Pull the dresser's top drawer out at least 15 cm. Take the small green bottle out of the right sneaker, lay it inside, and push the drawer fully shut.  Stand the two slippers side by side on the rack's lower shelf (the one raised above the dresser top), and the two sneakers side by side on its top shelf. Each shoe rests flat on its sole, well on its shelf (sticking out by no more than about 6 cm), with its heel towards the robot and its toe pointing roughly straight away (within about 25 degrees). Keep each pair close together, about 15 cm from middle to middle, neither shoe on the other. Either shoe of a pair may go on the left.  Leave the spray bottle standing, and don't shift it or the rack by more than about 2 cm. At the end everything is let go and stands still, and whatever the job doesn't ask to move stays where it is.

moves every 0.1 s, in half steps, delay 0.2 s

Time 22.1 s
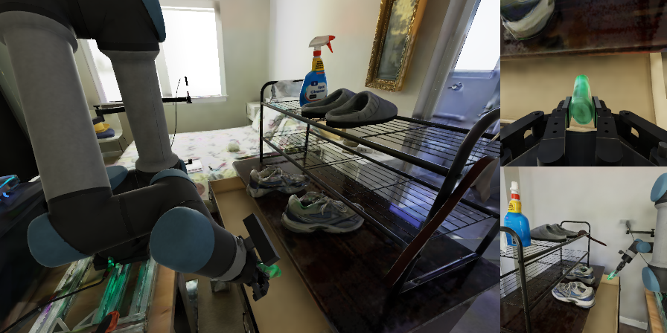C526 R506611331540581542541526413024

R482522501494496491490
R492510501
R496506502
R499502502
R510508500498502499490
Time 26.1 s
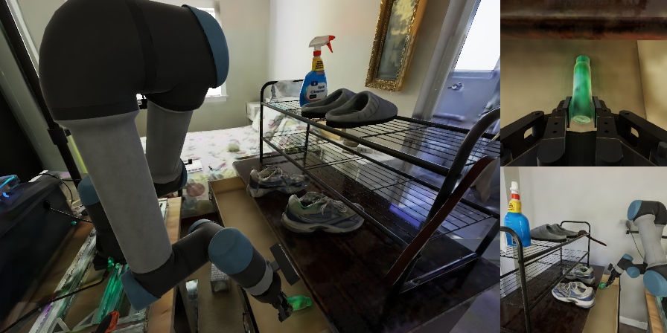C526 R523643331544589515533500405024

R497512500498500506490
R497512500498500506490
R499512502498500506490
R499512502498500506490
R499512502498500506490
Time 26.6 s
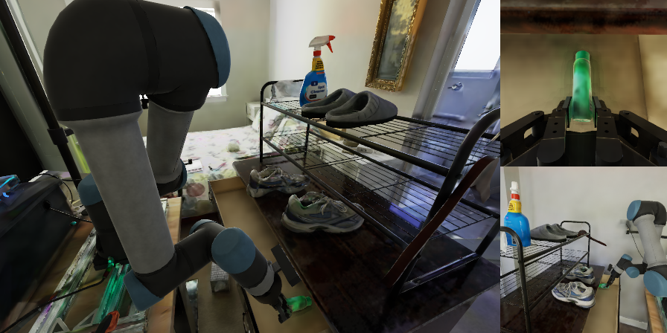C526 R523644331541590514533500405024

R497512500498500506490
R497512500500500507490
R497512500500500507490
R497510500
R499508502
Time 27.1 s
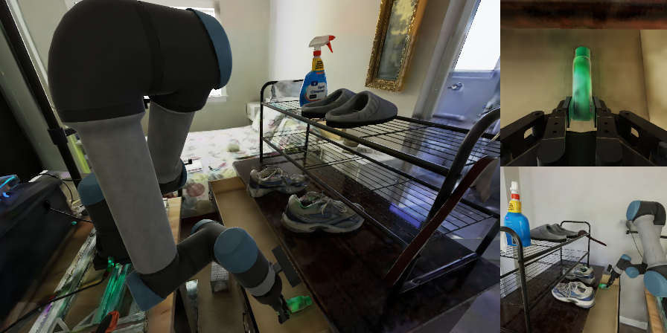C526 R522645331539591513532499405024

R499506502
R500506503
R500504503
R500504503
R502504501
R502504501
R502504501
R500504503499500502540
R500504503499500502540
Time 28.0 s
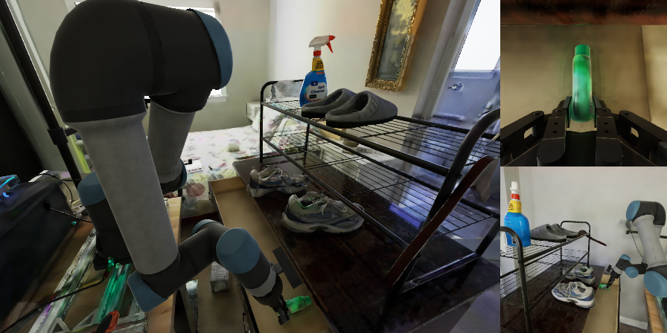C526 R522646330538592513532500405024

R500504503499500502540
R500502503500500500540
R500502503502500501540
R502502501502500501540
R502502501502500501525
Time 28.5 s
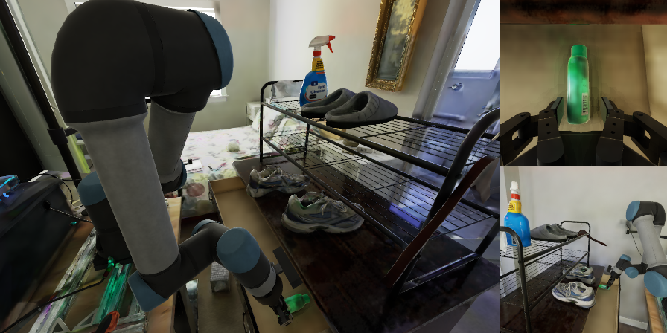C526 R522646330537592512532500405052

R502500501500500500521
R501500498500500500517
R501498498500500500505
hold
hold
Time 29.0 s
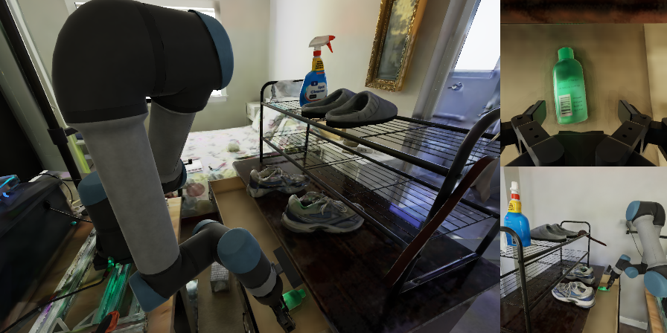C526 R522647331537592513532500405085

hold
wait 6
R482464487
R466428475500500497500
R445402457501502496500
R430386444502502494500
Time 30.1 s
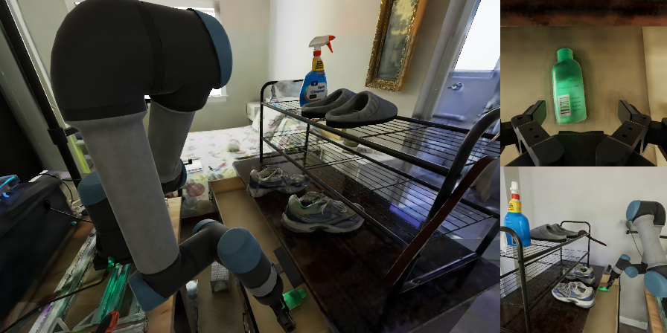C526 R522645330537592513532500405085

R414384435503502492500
R403386429504502491500
R391390428505500489500
R385394431505500489500
R378398436505498489500
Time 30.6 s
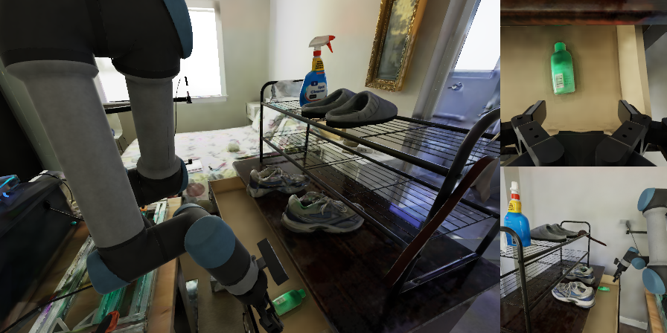C526 R512629321540591513532500405085

R373400440504498488500
R403426457504498491500
R433450473502498494500
R462474487
R481488496
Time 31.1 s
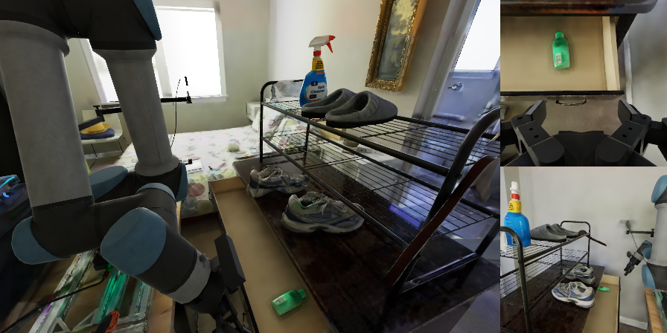C526 R495614311545588515532500405085

R490496500
R495500504
R498502503
R499502504
hold
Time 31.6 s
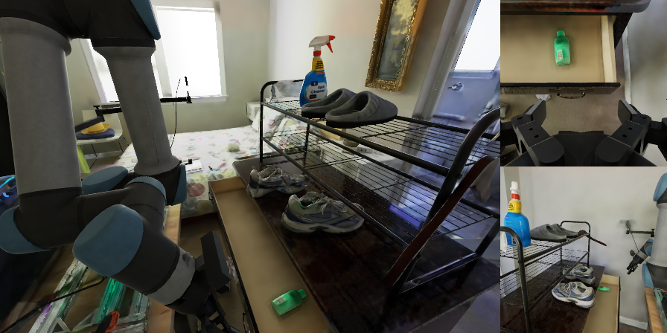C526 R491611310546588515533499406085

R503506500
R508522499502500497500
R514544498503500492500
R520570500504500488500
R524592505506500485500
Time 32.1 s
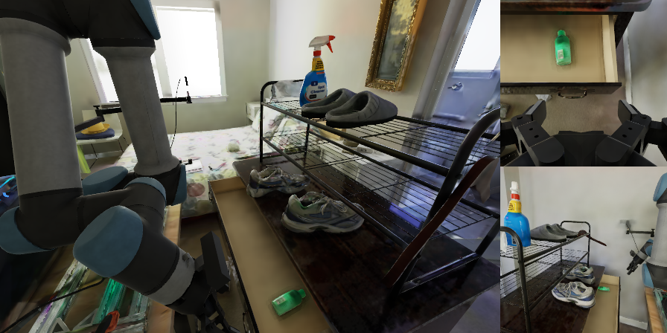C526 R491612310546587516533500406085

R526610512506500482500
R525618520508500479500
R524620532508500479500
R519612541508500479500
R516598546507500480500
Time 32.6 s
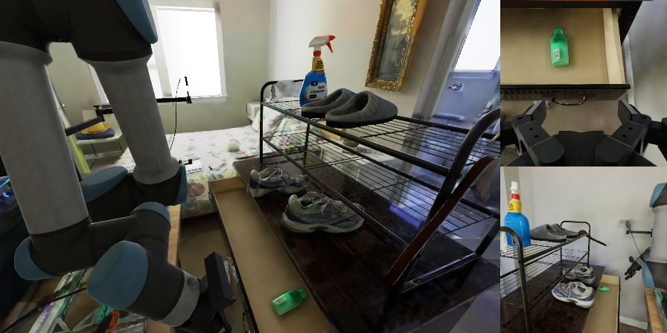C526 R494625311553583519533500406085

R512580545506500482500
R507558537502500487500
R504538525501500491500
R502522514
R501512506
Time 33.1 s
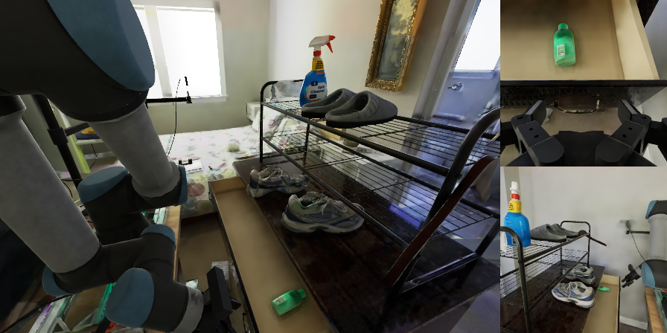C526 R497639317561577521533500406085

R500508503
R502504501
R500504500
hold
R512502504
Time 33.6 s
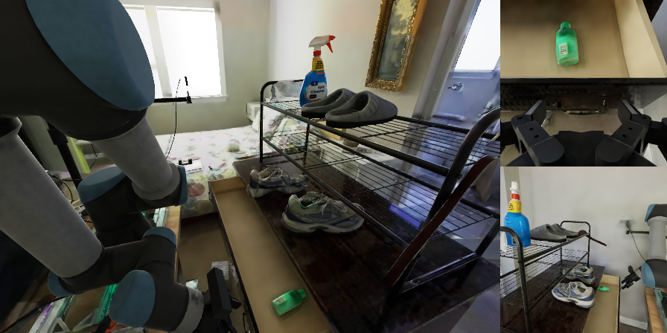C526 R497641318562576521533500406085

R524500508
R535500510
R538500513
R542500513
R544500515
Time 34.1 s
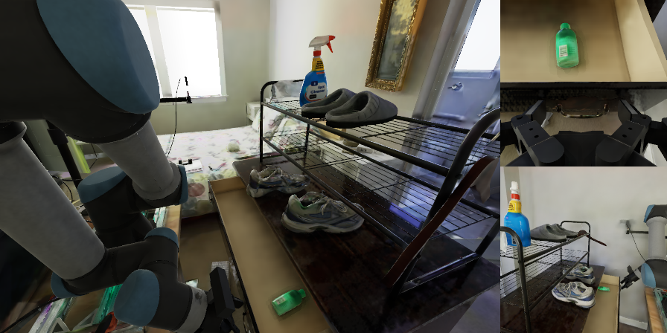C526 R499641319562576521533500406085

R547498514
R544498515
R544498515
R545500516
R545500516
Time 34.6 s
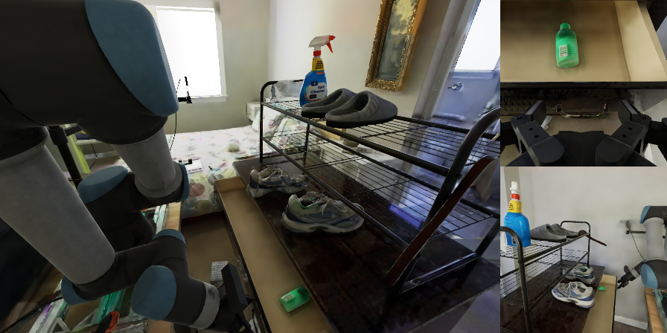C526 R505641321562576521533500405085

R544500515
R544500515501500498500
R545500516
R548500515
R544498515
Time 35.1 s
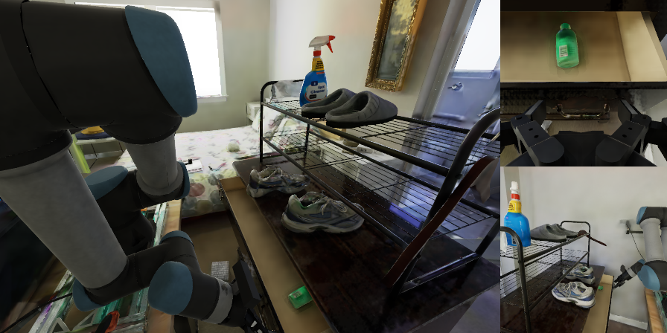C526 R511641323562575521533500405085

R547498514
R547498514
R548500515
R544500515
R544500515
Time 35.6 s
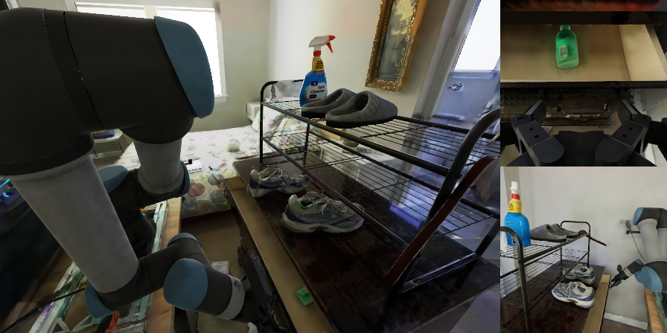C526 R518641326563575522532500405085

R545500516
R545498516
R544498515
R542498513
R539498514
